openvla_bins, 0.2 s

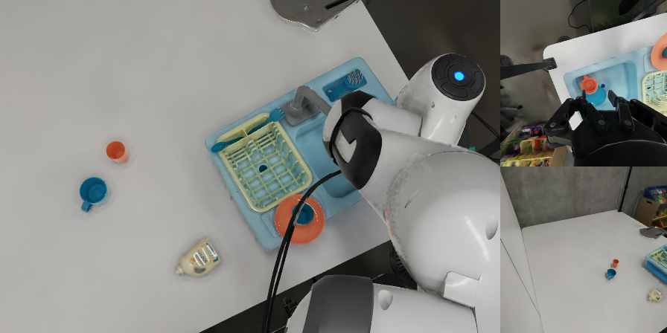R 262 -40 964, 1 22 98, -98 20 -3, 57. Camera 1097, 0 -24 -97

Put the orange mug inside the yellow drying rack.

128 128 127 128 128 128 163
